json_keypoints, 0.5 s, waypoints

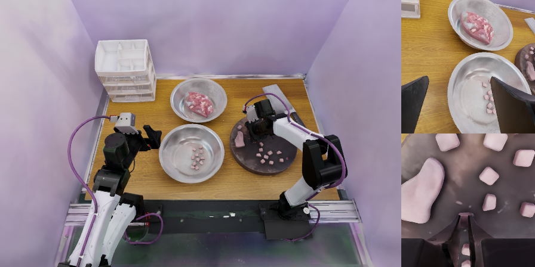R 320 -207 55, 36 19 -91, 46 -89 0, 9. L 250 236 247, 94 -25 -25, -17 -94 30, 86. Camera -169 45 965, 50 -1 -87, -1 -100 0
{"right": {"points": [276.9, -229.5, 164.8, 313.4, -194.0, 55.1, 326.9, -220.1, 55.1]}, "left": {"points": [138.3, 265.8, 277.5, 241.5, 186.2, 263.3, 259.5, 285.3, 231.5]}}

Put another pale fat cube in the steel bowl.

{"right": {"points": [267.8, -189.8, 214.8, 305.9, -158.1, 105.1, 315.2, -175.8, 105.1]}, "left": {"points": [138.3, 265.8, 277.7, 241.4, 186.1, 263.6, 259.6, 285.2, 231.8]}}
